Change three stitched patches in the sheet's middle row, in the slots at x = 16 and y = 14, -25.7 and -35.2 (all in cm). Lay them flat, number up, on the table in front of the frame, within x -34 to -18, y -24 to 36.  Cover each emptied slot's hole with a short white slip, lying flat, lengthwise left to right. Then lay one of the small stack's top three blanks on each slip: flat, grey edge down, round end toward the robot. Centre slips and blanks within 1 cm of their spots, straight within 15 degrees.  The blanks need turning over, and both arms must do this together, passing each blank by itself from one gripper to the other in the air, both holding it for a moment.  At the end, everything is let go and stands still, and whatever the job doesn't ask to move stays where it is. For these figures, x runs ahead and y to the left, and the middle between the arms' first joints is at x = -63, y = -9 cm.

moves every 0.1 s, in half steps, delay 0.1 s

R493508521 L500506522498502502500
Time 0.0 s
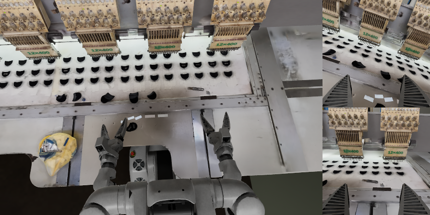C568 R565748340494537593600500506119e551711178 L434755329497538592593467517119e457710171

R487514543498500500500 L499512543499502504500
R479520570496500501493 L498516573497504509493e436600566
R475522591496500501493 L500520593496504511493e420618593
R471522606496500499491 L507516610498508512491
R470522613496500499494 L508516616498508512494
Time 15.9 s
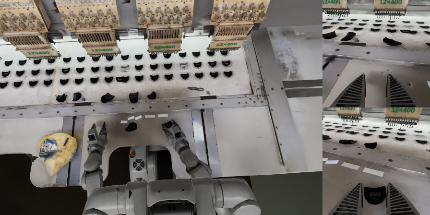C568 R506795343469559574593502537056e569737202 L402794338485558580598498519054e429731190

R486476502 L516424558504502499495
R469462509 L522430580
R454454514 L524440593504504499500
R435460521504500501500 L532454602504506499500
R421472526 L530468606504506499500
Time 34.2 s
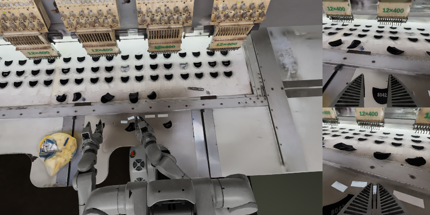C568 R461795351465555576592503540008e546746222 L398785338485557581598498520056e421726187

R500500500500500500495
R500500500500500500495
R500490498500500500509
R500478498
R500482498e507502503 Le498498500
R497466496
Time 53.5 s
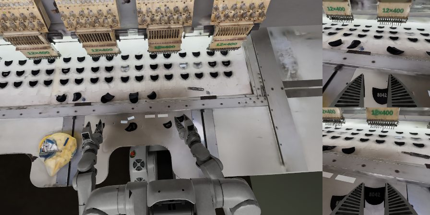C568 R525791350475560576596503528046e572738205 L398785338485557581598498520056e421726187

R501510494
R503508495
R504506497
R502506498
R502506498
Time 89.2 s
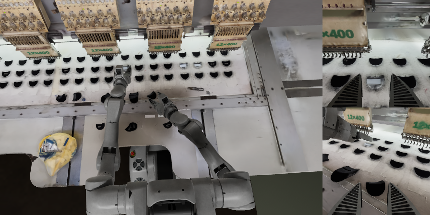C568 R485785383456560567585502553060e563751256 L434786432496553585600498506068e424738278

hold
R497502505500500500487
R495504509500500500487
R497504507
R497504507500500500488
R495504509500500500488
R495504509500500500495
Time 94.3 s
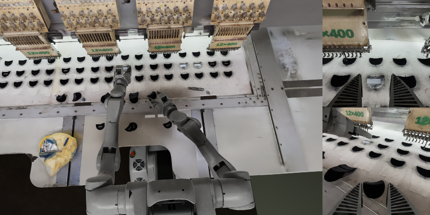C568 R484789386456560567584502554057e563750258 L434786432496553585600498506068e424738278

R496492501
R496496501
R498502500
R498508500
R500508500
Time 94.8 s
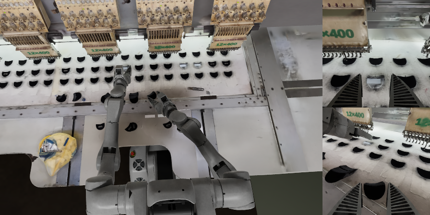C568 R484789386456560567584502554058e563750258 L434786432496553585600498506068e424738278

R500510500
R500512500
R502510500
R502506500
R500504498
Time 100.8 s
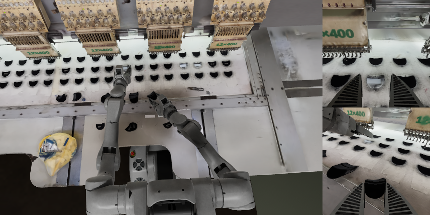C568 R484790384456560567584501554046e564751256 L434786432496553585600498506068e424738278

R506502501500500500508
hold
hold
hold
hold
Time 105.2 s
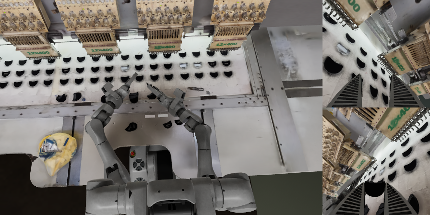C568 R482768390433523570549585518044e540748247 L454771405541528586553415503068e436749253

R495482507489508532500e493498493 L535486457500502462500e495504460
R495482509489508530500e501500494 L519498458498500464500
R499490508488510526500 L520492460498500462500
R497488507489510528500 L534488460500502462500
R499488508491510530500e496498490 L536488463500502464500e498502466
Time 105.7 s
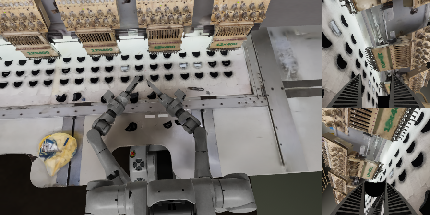C568 R480764392433512574524597507044e536747245 L461765396550511586520402501068e439751246

R499488508492508526500e510504490 L531490468501502467500e486500464
R501498504492506515500 L508508476496500478500
R500502500495502507500 L512500488499500482500
R496502499e522508496 L519498495500500486500e487498486
Re530510497 L520496497500500490500e481498485
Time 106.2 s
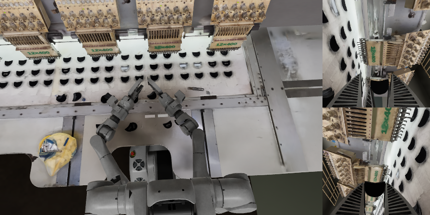C568 R480761393436505576508600501044e536747244 L469762391552498585497400500068e439751241

R504506501 L502508498497498494500
L506502497499500494500
L510500498499500494500
Re520506499 L510498498501500492500
Re524508498 L512498498501500492500e488498492
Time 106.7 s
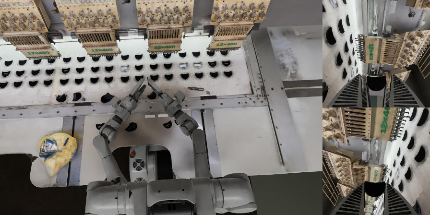C568 R480762393435505576508600501044e539748243 L471761390552495585491400500068e438751239

R505502503 L508498499e485498492
L496506499
L496504501
L498502500
hold
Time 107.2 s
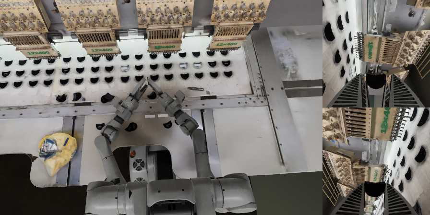C568 R480762393436505576509600501044e541748243 L473761390552494585488401500068e436751239

hold
hold
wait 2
L504502510500498498500
L509502519
L509500517
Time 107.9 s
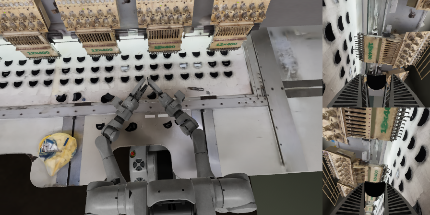C568 R480762393436505576509600501044e542749243 L473761391551493586487401500068e437751239

L507496517
L507498517
L507500517
L507500515
L506498509e490498502
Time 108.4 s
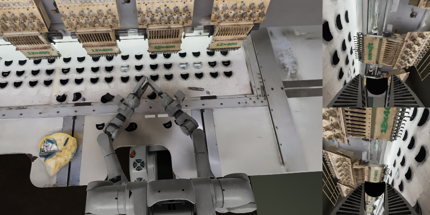C568 R480762393436505576509600501044e542749243 L475761395551493586487401500068e437751242

L506498509e488498502
L500502510
L504500510
L504496510
L501496506
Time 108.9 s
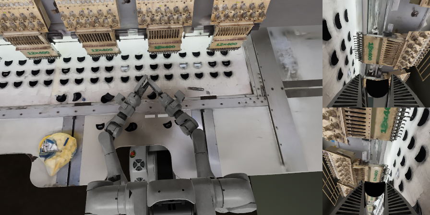C568 R480762393436505576509600501044e542749243 L476761397551493586487401500068e436750243

L501498504
L501498504500498500495
L501498504500498500495
L502500502500500502494
L502502500500500502494
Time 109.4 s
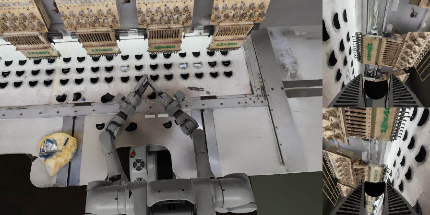C568 R480762393436505576509600501044e542749243 L476761397551493586486401500063e436750244

L500500500500500500494
L500498500500500500494
L500500500500500500494
L500500500500500500494
L500500500500500500494
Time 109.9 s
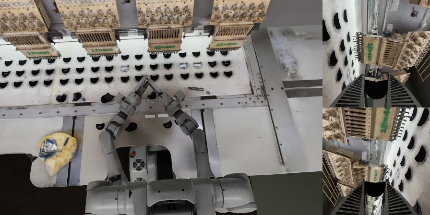C568 R480762393436505576509600501044e542749243 L477761397551493586487401500053e436750244

L500500500500500500495
L500500500500500500495
L500500500500500500507
hold
hold
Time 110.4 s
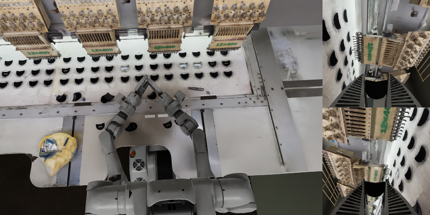C568 R480762393436505576509600501044e542749243 L477761397551493586487401500053e436750244

hold
R500500500500500500519
R500500500500500500519
R500500500500500500510
hold
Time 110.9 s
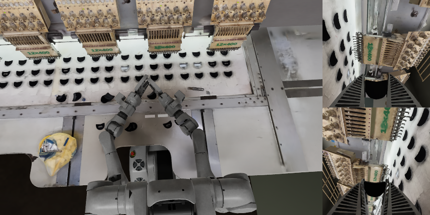C568 R480762393436505576509600501061e542749243 L477761397551493586487401500053e436750244

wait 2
R516498487 L480504503499500506500
R532498476 L461508509500500510500
R554506473498500502500 L461510519499500520500
R564508473 L468514526499502529500
R553506477500500502500 L473508523500502524500
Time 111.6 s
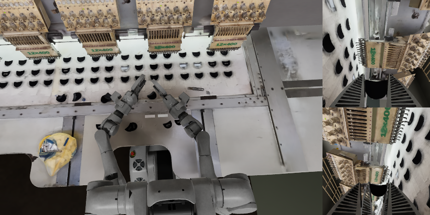C568 R488761389436504576507600500061e545749240 L470764400551500586497400501053e432750246

R554504483501500504500 L480504524500500522500
R566506485499500506500 L482510523498500525500
R567506487499500504500 L478506526500500524500
R565508487497498505500 L478508526500500526500
R569508488497498507500 L478508528500500526500
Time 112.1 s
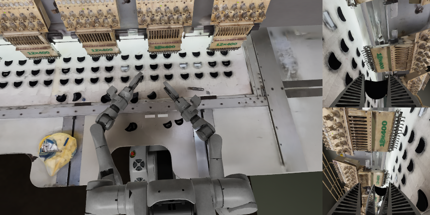C568 R503760386436501577502600500061e553750238 L465767405550512586519402502053e426748251

R567508491499498504500 L478506528500500524500
R567510491499500504500 L476506528500500526500
R569508490499500506500 L474508529499500529500
R561508490499498506500 L476506526500500524500
R561508490499498504500 L475506531501500528500
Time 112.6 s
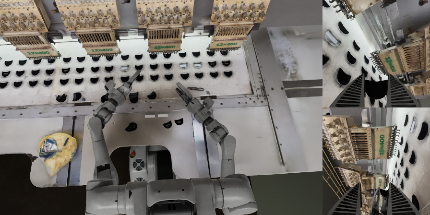C568 R521761385436498577496600500061e562751239 L460770411547524585541409503053e421745256

R568504493499500506500 L471512535500500535500
R544502495 L478504524500498522500
R536504496498498502505 L476502526500498522500
R546500494499498504505 L473512533499500533500
R548500496 L466510540500500536500
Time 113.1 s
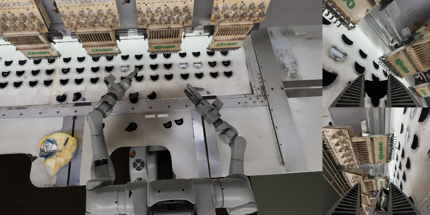C568 R534762383436496576491600498064e569750240 L454774418539536585562422504053e418742263

R538500496500500502500 L462512539498500537500
R520498499 L462512539498500537500
R506500499 L464510541500498536500
L464510541500498538500
L464510541498500537500
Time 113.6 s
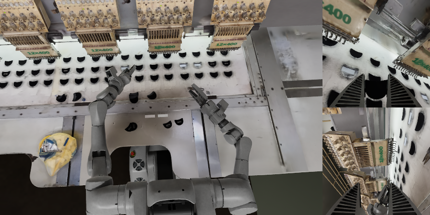C568 R540762383436495577490599498065e573750241 L447779426526548584585447505053e414736273

L462508541498500537500
L462508541500500536500
L462510541500498536500
L460514541500498536500
L466520540500500535500
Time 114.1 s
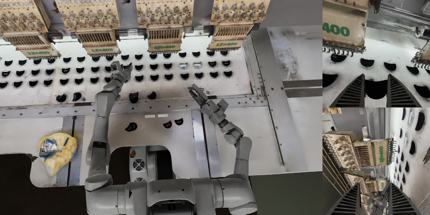C568 R540762383436495576490599498065e573750241 L439784435508556583597478505053e414730284

L466530538499500533500
L476532528501498520500
L489532518501498508500
L497528509
L499520506
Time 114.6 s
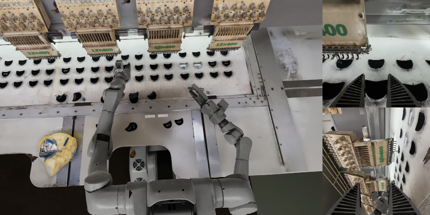C568 R540762383436495576490599498065e573750241 L433793442497557582600497506053e417725292

L501508504
hold
L502498502500500502514
hold
L500498502500500500496
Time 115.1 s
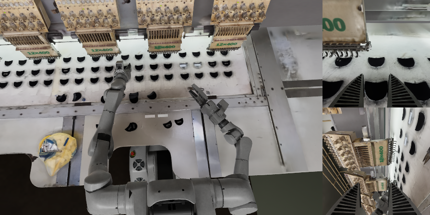C568 R540762383436495576490599498065e573750241 L433795442497557582600498506061e418725292

L498498502500500500494
hold
hold
hold
hold
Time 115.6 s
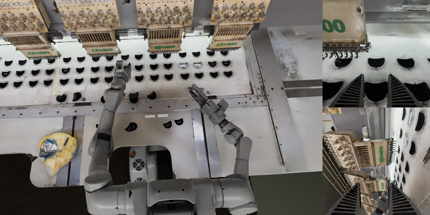C568 R540762383436495576490599498065e573750241 L433794442497557582600498506056e418725293

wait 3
L500492500
L500484500
L499478492500500500506
L500478486500500500506
L499494484
L499500484498500498509
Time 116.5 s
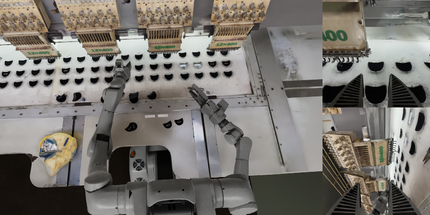C568 R540762383436495576490599498065e573750241 L433789442497556583600498505061e417725291

L499500482498500498509
L499500482500498500505e503516481
L499502482e505516483
L505506483
L502502486
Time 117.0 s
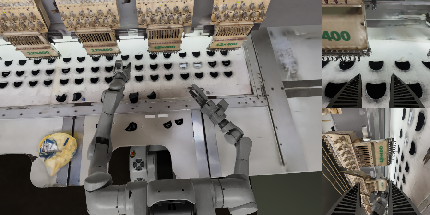C568 R540762383436495576490599498065e573750241 L433788439497556583600498505068e416728288

L500500486
L500502486
L498506490
L499506492
L499506494
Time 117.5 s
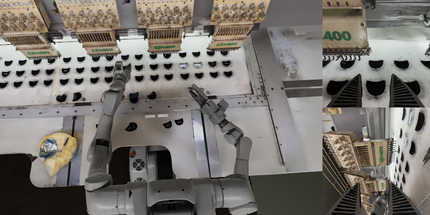C568 R540762383436495576490599498065e573750241 L434787437497556583600498505068e416729286

L499506496
L499506496
L499506496
L499504496
L499504496
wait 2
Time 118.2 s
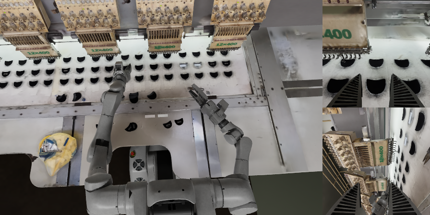C568 R540762383436495576490599498065e573750241 L434788436497556583600498506068e416729286

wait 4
L509480490
L517462481
L541462456500496500500
L562468433498490500500
L583486417498490498500
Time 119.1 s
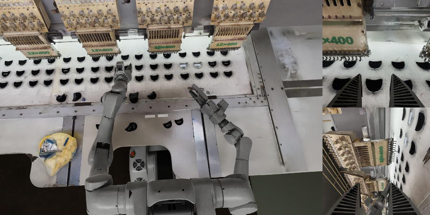C568 R540762383436495576490599498065e573750241 L437780430493556583600499509068e418733282

L589496412500490498500
L590506408499490496496
L588508408500490498500
L582506409500488500500
L580504411500488498500e604534430
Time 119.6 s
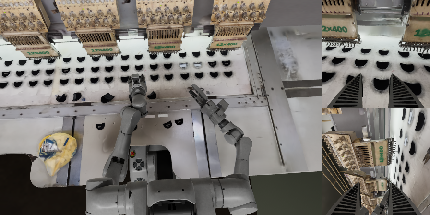C568 R540762383436495576490599498065e573750241 L458779408485556581598499519065e434745269

L577502416499488496500e607526427
L589510412497490494500
L568512424500490498500
L556514436502490498500
Re500500500 L529510465500492498500e539500465
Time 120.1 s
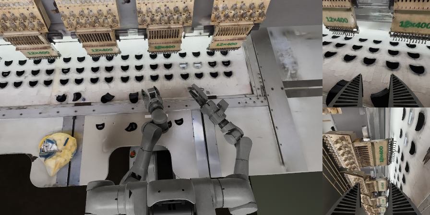C568 R540762383436495576490599498065e573750241 L477780387478556580596498528065e453749254

L518518475e537498469
Re500500500 L516512485e514500485
Re500500500 L511508492e492502501
L512512488502496500500
L516516487
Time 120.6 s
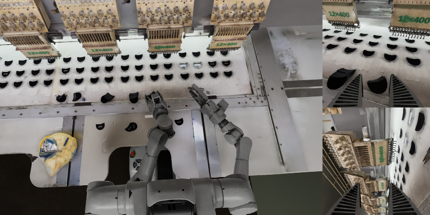C568 R540762383436495576490599498065e573750241 L481783382476557578595497531065e458750248

L512526486
L503514493
hold
hold
hold
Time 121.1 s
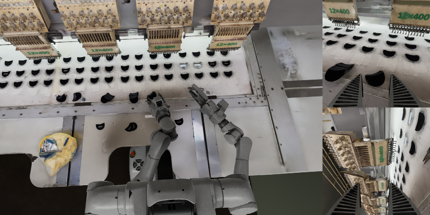C568 R540762383436495576490599498065e573750241 L483786380475557578595497532065e458750247

hold
hold
L499500506500500502482
L497502509500500502482
L496498511500500500494
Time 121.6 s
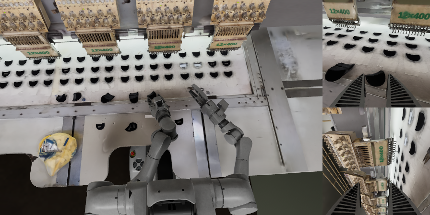C568 R540762383436495576490599498065e573750241 L483787380474557578595498532049e458750247

L494498513500498500489
L496500513500500500489
L496498513500500500495
L496500513500500500487e514498502
L498502512500500500487e520496499
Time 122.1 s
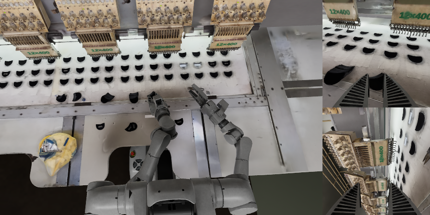C568 R540762383436495576490599498065e573750241 L481787382473556578594499533030e458749249

L501506506498500498495
L500510502
L500510500
L500508502
L498508502
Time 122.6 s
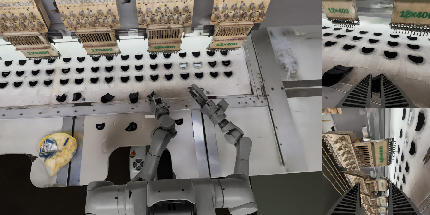C568 R540762383436495576490599498065e573750241 L481789383474557578594499533020e460749249

L498510502
L498510502
L498508500
L498504500
L500504500
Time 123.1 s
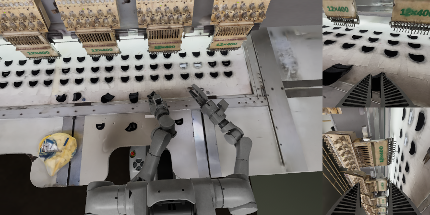C568 R540762383436495576490599498065e573750241 L481790384474557578594498533020e460749248

L500506500
L500504500
L498504500
L498504500
L498506500
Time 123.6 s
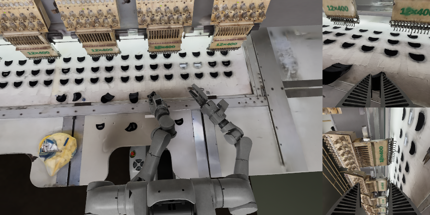C568 R540762383436495576490599498065e573750241 L481791384474557578594498533020e459749248

L498506500
L500500500
hold
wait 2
L500490498
Re500500500 L500490498e492500503
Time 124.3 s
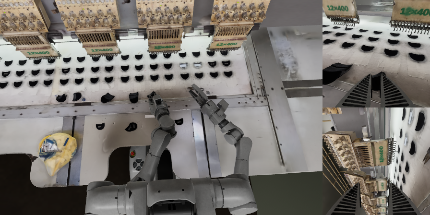C568 R540762383436495576490599498065e573750241 L481791384474557578594498533020e459749248

L498486498
L498488502500500500539
L500492502502500500539
L502494502502500500520
L500496502
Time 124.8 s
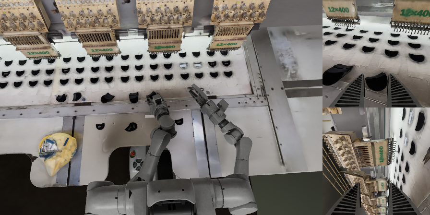C568 R540762383436495576490599498065e573750241 L481790383473557578594499533056e459749249

hold
L500496502
hold
L500502502
L500508502
L502512500
L502512500
